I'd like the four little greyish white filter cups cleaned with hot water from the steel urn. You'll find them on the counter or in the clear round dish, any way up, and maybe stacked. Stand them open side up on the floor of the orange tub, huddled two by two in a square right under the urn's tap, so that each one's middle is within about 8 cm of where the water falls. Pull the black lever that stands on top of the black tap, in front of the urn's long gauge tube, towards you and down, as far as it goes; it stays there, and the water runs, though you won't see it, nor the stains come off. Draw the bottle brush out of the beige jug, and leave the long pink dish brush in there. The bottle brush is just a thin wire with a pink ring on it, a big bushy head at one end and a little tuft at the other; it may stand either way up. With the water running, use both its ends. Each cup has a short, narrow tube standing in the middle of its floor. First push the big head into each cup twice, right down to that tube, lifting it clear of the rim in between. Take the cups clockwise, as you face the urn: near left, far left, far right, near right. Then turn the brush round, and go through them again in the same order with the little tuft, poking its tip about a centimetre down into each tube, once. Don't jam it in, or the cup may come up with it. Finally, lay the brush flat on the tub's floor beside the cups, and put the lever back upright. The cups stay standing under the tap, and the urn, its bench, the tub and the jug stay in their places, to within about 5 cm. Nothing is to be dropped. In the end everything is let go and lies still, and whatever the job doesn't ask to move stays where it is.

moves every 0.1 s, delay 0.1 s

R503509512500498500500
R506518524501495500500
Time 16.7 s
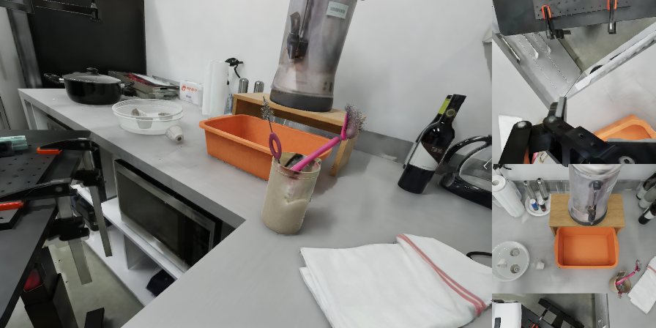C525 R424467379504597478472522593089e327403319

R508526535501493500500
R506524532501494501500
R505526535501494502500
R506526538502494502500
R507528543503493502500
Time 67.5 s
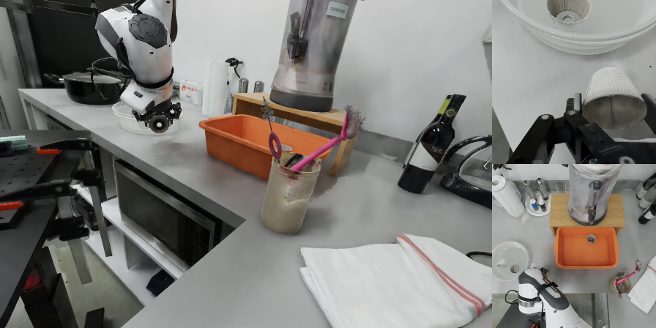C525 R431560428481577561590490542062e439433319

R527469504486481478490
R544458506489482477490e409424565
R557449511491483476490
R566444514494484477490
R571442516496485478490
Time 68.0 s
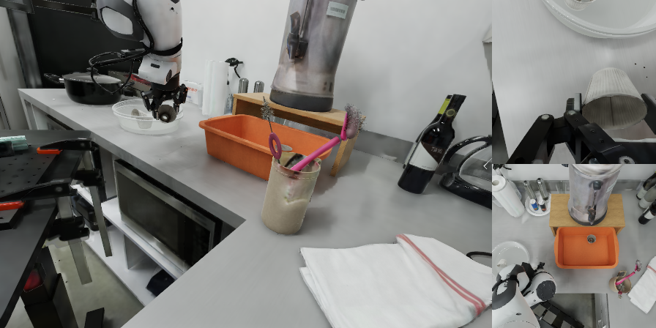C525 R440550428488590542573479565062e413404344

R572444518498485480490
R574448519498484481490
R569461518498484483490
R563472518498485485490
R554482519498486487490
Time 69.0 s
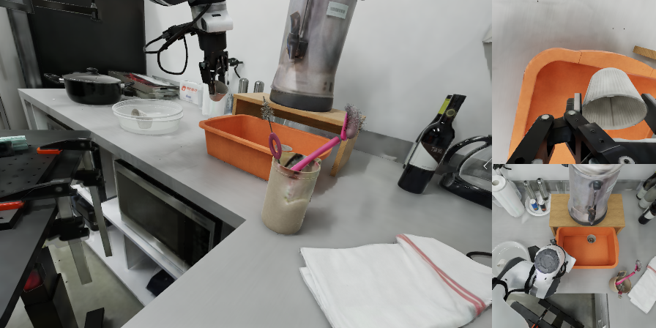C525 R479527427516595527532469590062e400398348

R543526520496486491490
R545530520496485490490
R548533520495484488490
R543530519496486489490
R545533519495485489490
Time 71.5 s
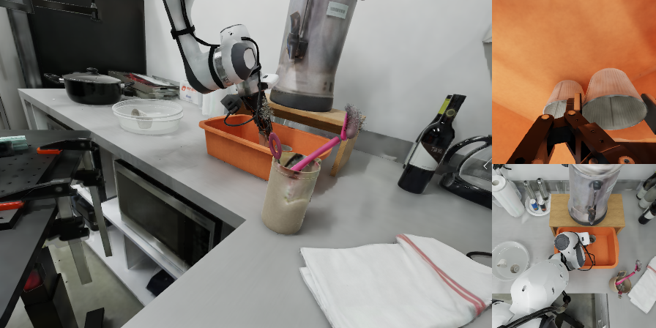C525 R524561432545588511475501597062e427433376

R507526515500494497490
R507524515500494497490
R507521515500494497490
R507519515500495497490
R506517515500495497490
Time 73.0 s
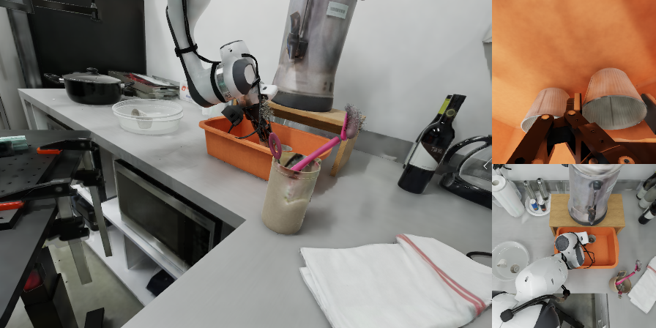C525 R527568436548587514469502595062e428441380

R497499497
R497499497
R497499497
R497499497
R497499497
R497499497
R497499497
R497499497
R497499497
R497499499
R498499500
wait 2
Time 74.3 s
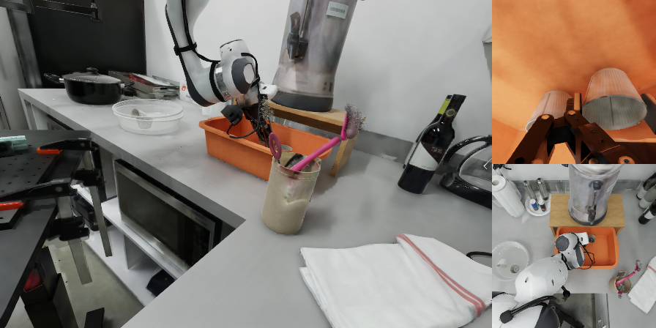C525 R526568435547587513470502595062e428440380

hold
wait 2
R501499501500499500514
R501499501500500500514
R502499501500500500514
R502499500500500500512
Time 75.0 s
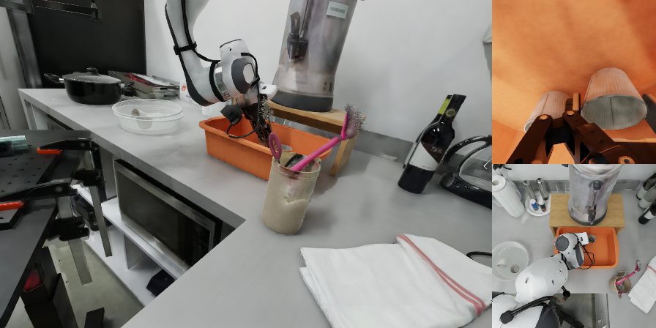C525 R525568435547587513470502595070e428440379

hold
hold
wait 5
R497487496
R494473492
R484463487499499500500
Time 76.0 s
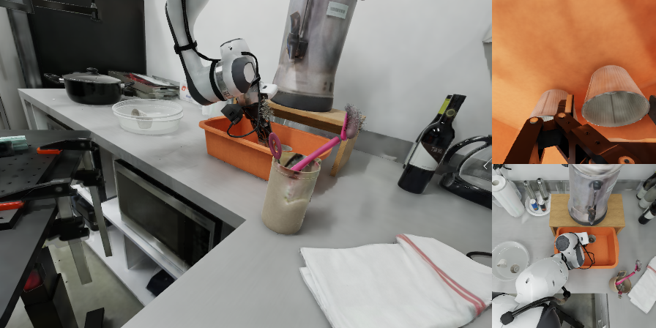C525 R526567435547587513469502595075e428438378

R473457482498498502500
R459460480496496504500
R449466481494495506500
R444471483494494507500
R454479485495495506500
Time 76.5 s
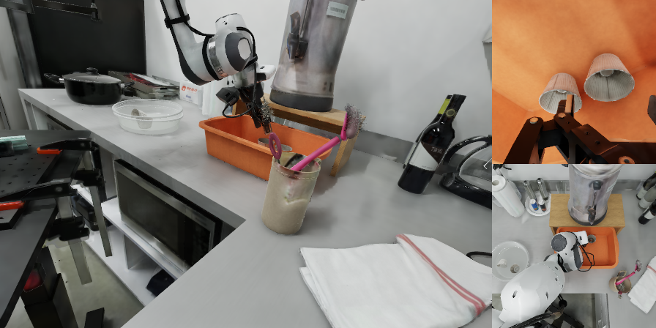C525 R519554432544589512466504594075e423426374

R455481485495495506500
R456481484495494506500
R454480483494494506500
R462482485496495505500
R460480486496495505500
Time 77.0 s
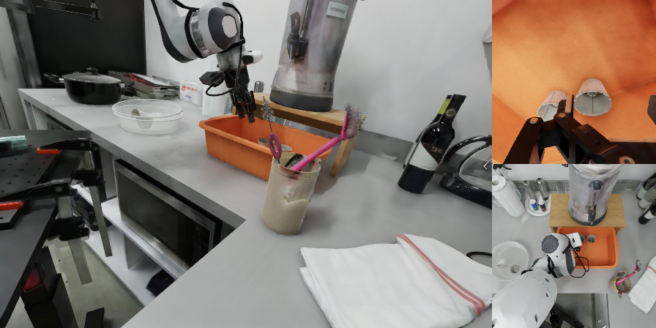C525 R503547429536593509459507591075e416414367

R458479486495495505500
R454478486495495506500
R461482488496496505500
R459481491497496505500
R458481494497495505500
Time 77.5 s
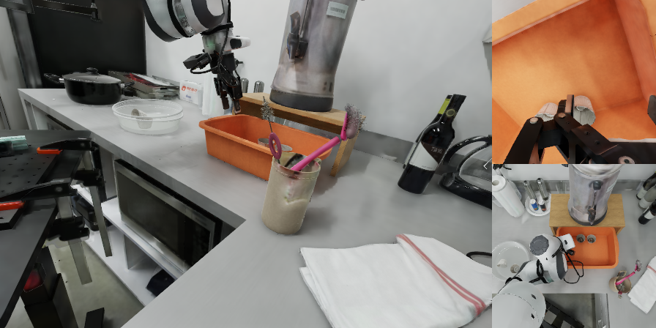C525 R490540427530595505451511587075e408406361

R454481497497493505500
R462484497498495504500
R462484502499494503500
R462486507500493503500
R459486512500491504500
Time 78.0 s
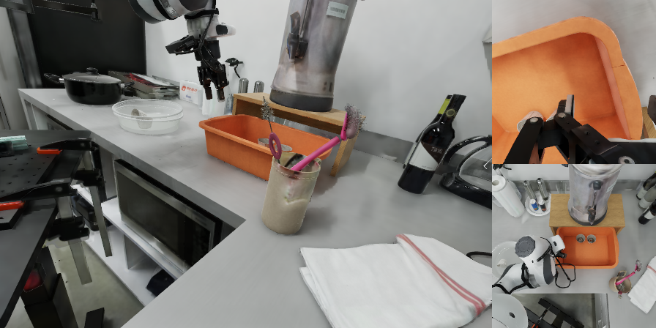C525 R476534428525597504443511581075e401400357

R467489509500493503500
R469490514501492502500
R470491519502492501500
R467492525502490502500
R473494521502493501500
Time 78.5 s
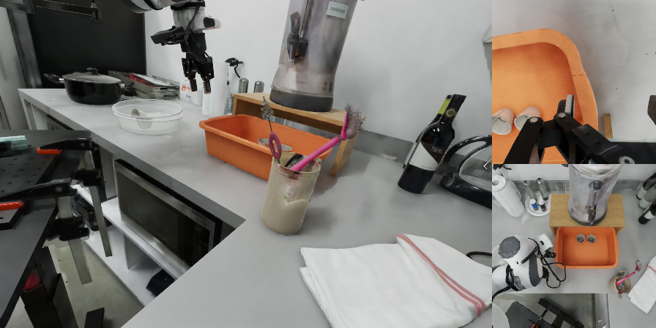C525 R463531435521598506432510573075e396398356

R473495524502492501500
R473495526503491501500
R470496532503489501500
R476496527503492501500
R474499528504490501500
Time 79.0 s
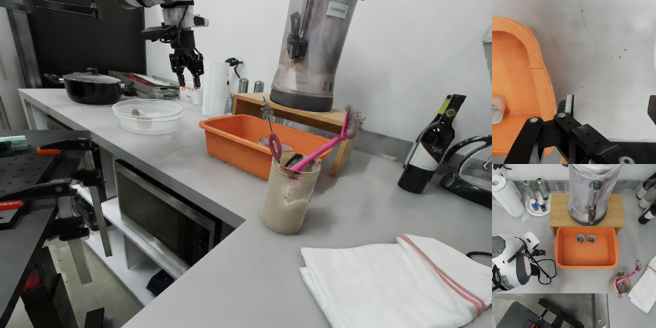C525 R452530445518598510422508562075e394398357

R472502530504488501500
R468505533505486501500
R475506527505490501500
R472514524505489502500
R469520520504486502500
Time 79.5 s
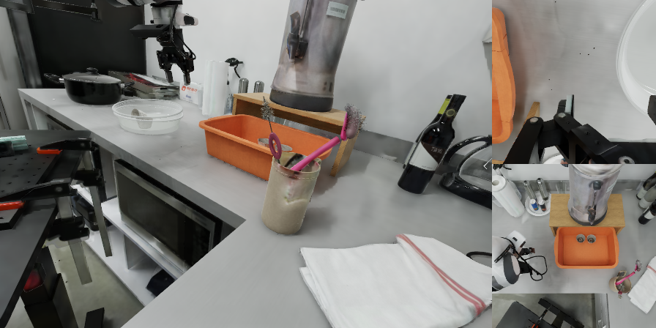C525 R441530453515598514413506548075e393398358

R467523518504485503500
R464528514504484503500
R463531510504484503500
R465531506504484503500
R465533502504484502500
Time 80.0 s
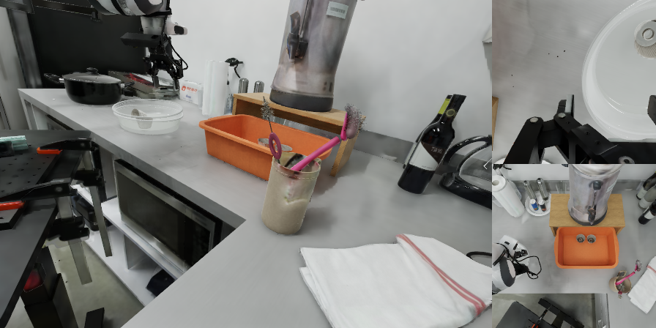C525 R428537456509598518404504528075e395400362

R466533500503484502500
R467532499503484501500
R475525501503488501500
R478521502503490501500
R482518503503491501500
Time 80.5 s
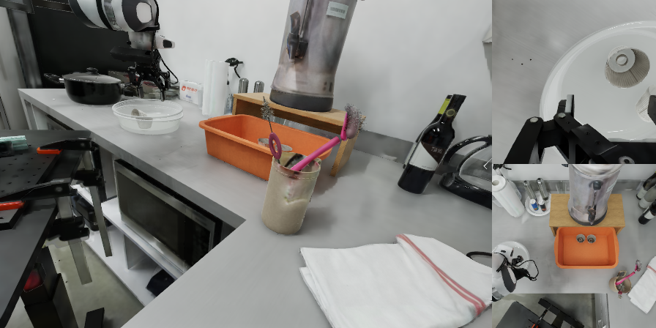C525 R416547455503598519400501509075e398403365

R483517503503492501500
R484516503503493501500
R486514503503495501500
R488513503503496501500
R489511503503496500500
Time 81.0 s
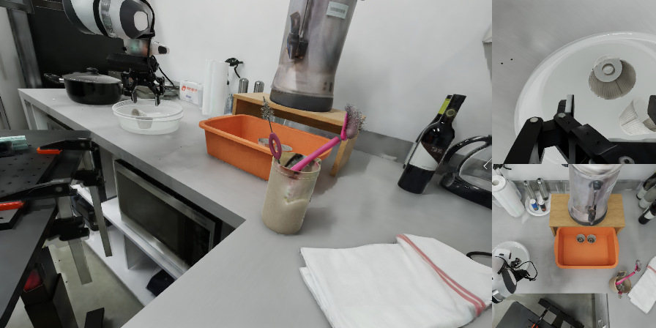C525 R411552454500598519400500499075e400405367

R490511503503496500500
R491511502503496500500
R492511502503497500500
R495509502503498500500
R496508503503500501500
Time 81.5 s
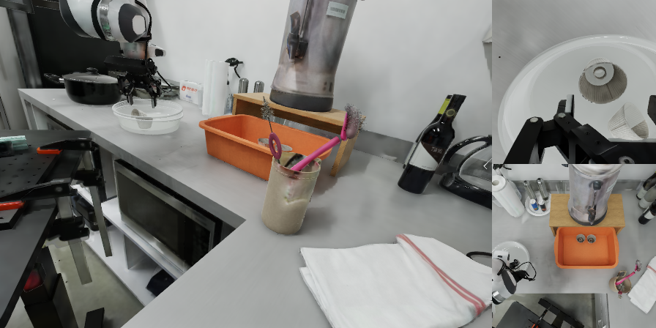C525 R408554454499598519400500493075e401406369

R498506503503500501500
R498505504503501500500
R499505504503501500500
R499505504503501500500
R498505502
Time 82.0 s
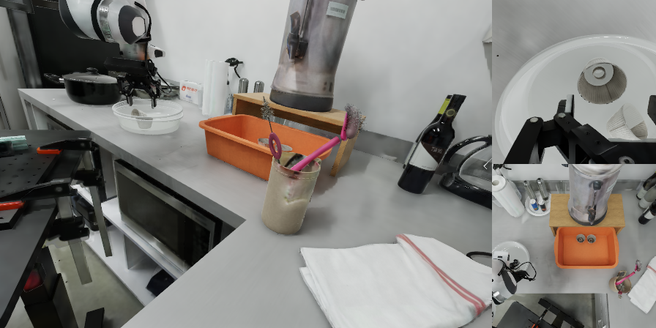C525 R408554454499598521400501492075e401406369

R498504501
R498502501
hold
R500498501
R501498500
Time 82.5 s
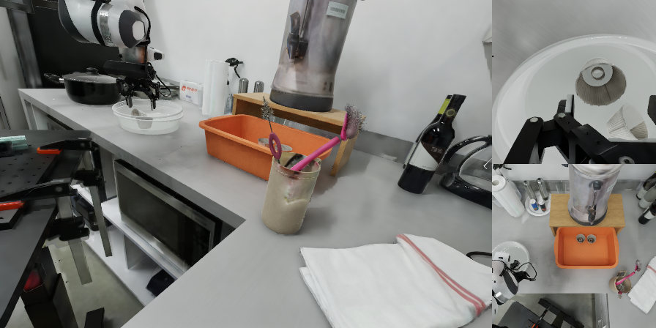C525 R407556454498598522400500493075e401407371

R501498500
R502498500
R502498500
R501498500
R501498500
R501498500
R501498500
R501498500
R501498500
R501498500
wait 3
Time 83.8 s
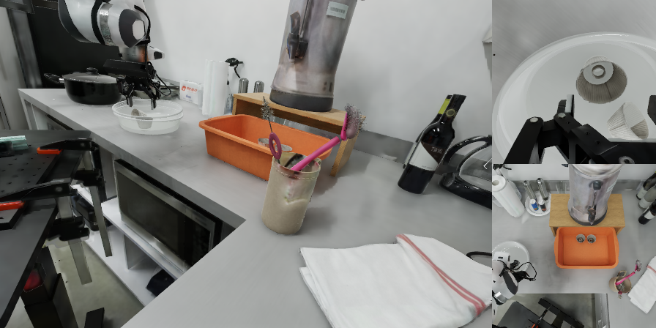C525 R407555455499597522400500493075e401407371

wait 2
R501511500499500500506
R501519501498500500506
R501526502497500501506
R499524505
R499525508
